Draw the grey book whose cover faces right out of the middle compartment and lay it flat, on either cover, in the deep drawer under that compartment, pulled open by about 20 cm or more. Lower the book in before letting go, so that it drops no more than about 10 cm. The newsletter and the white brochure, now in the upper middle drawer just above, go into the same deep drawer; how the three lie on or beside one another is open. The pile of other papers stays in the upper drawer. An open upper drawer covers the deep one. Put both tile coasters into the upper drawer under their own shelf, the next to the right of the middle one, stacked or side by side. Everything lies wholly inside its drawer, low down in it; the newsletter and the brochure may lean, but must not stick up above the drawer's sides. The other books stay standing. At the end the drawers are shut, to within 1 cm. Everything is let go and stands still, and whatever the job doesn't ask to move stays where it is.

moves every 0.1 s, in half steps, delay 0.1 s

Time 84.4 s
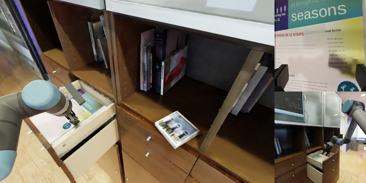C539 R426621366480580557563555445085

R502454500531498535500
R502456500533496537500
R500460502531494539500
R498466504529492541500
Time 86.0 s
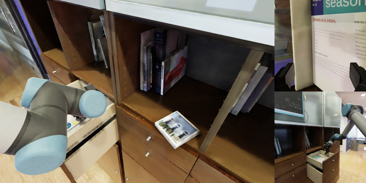C539 R426613365438557554544582463062

R504508494496496500479
R504508494496496498485
R504506496496498498485
R504506496498498498479
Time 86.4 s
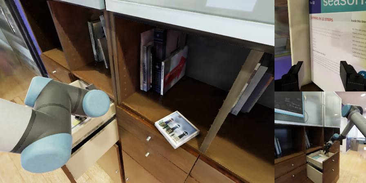C539 R427613364438558552544581463040

R504506496498498500485
R504508496500500500485
R504508496500500500485
R504506496500500500493
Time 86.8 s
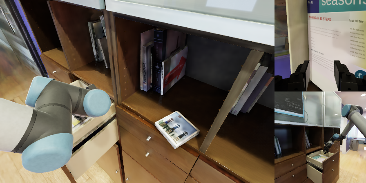C539 R427614364438558552545581462025

R504508496500500500487
R504508496500500500487
R504508496500500500487
R504510496
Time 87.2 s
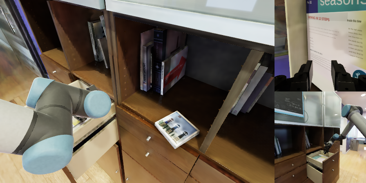C539 R428614364438558552545581462017

R504508496500500500495
R504508496500500500493
R504508498500500500493
R502506498500500500488
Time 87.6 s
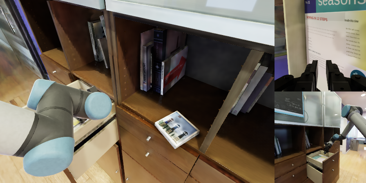C539 R428615363438558552545581462013

R502504498498500500488
R500502500498498500492
R500502500500498500495
hold
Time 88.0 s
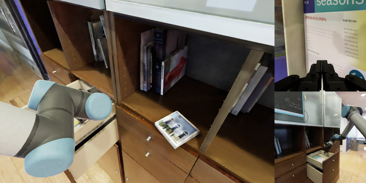C539 R429616363438559552545581462001

hold
hold
hold
hold
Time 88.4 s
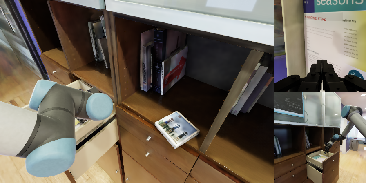C539 R428616363437558552545581463001

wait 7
R502510500488500488540
R502522500479498473540
R504532498471496463540
R504536498465494455540
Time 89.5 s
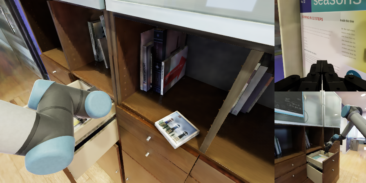C539 R429618363441565548550576459011

R506540498461492451540
R504542498461492449540
R504542498459492447540
R502542498461492447540
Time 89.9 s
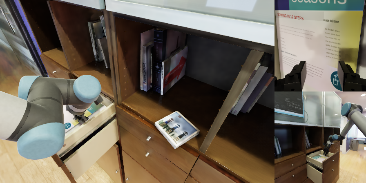C539 R429623363454582534565557450047

R502530500471494457539
R500528500473496459526
R500526500475496463512
R500524498477496465500
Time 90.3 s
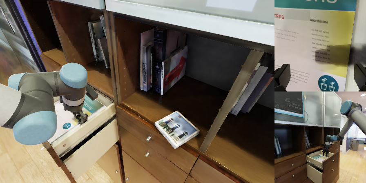C539 R429628363469593522575537446083

R500524498477496467500
R498524498479496469500
R498522498481496471500
R496524498481496473500
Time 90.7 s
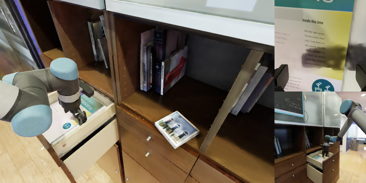C539 R429631363482598512580522445085

R496520498485498480500
R496518498490498486500
R496516500494500492500
R496516500
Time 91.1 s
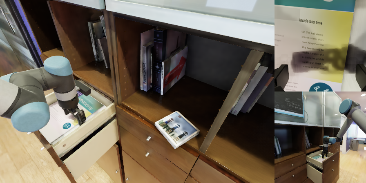C539 R429633363490599507582512445085

R494516500
R494516500
R494514500
R496510498
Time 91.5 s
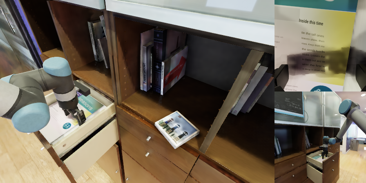C539 R428634363491599506582511444085

R496508498
R496506498
R494504500
R492504500
R490504500
R490502500
R490502502
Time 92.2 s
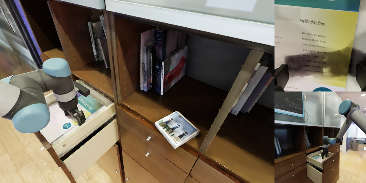C539 R428635364491599506582511444085

R488502502
R488502502
R488502502
R488502502
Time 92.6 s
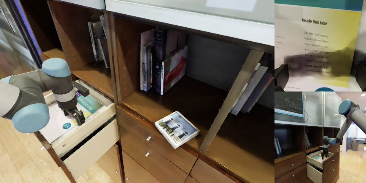C539 R427635364491599506582511444085

R488500502
R488500504
R488500504
R490500504
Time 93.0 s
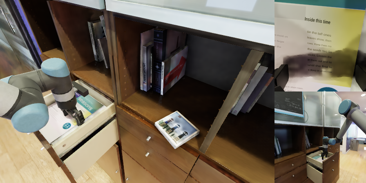C539 R426636364491599506582511444085

R492498502
R494498502
R494498502
R494498502
R494498502
R494498502
R494498502
R494498502
R494498502
R494498502
R494498502
R494498502
R494498502
R494492502508498504500
R492484502516496508500
R492478502530498509500
R494474502540500509500
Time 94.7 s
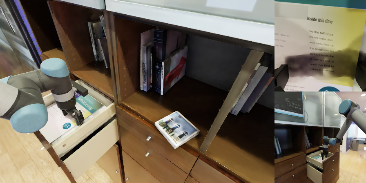C539 R426635364490599509582514445085

R494472502548506505500
R496470504552512501500
R498468508550524497500
R500466512546534495500
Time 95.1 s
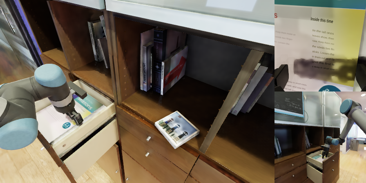C539 R426632365489595529580526446085

R500460512540534503500
R498454512534530513500
R498460508526520515500
R496458506523512521500
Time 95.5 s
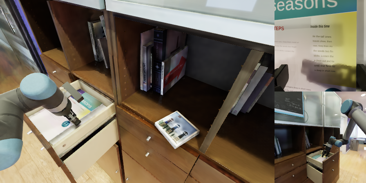C539 R426628366493589545572536440085

R494456504523506525500
R494462504521502523500
R494458504523500527500
R494458504525500531500
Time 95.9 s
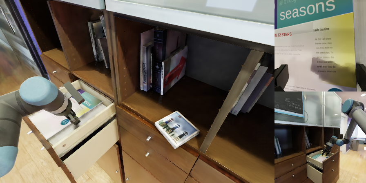C539 R426623366486584552567547442085

R494454504529500535500
R494452504531500537500
R494452502533498537500
R498454502533496537500
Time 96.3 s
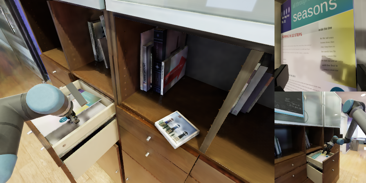C539 R425619366475575561559562449085

R500458502531494539500
R500462504529492541500
R498470504519484541500
R496478506511478540500
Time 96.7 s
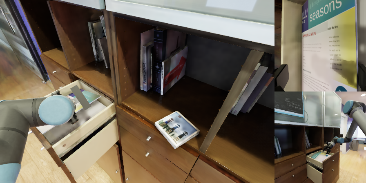C539 R424614367461561569549577459085

R496484506499472532500
R496488504491468526500
R502492500488472516485
R506496494486476510485
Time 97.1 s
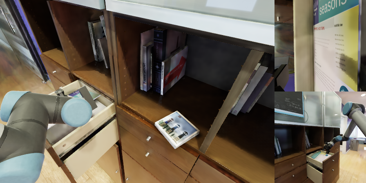C539 R424613367446555563543583464085

R510498492488480506485
R512500490490484504490
R512502490492488504479
R512504490494490504485
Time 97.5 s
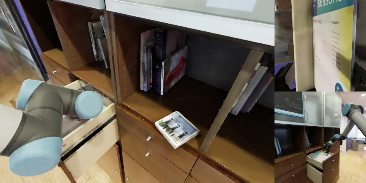C539 R424613366439557556543582463070

R512504492496492502485
R510504492496494500470
R510504492496496498478
R510504492496498498485
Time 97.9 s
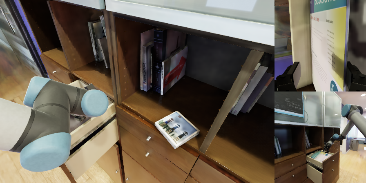C539 R426613365437557553544582463055

R508502494498500498485
R508502494498500498479
R508502496500500498485
R510504494500500498485
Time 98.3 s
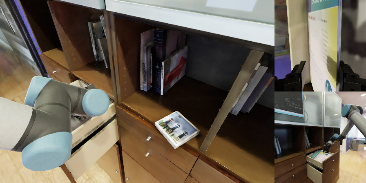C539 R426614365437558552545581462040

R510504494500500500485
R510504494500500500493
R510504494500500500487
R510504494500500500487
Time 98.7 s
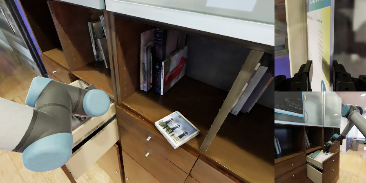C539 R426614365437558551545581462025

R510504494500500500487
R508506494
R508504494500502500495
R508504494500502500493
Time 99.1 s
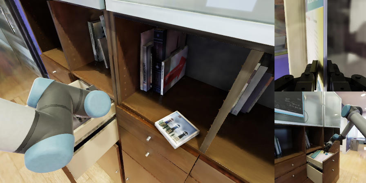C539 R427615364437558551545581462013

R508504494500502500493
R508504496500500500488
R506504496500500500488
R506502496500500500489
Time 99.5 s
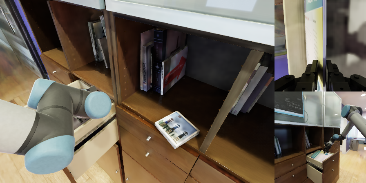C539 R427615364437558552545581462011

R506502496500500500490
R504502496500500500490
R504502496
R504500496
R504500496
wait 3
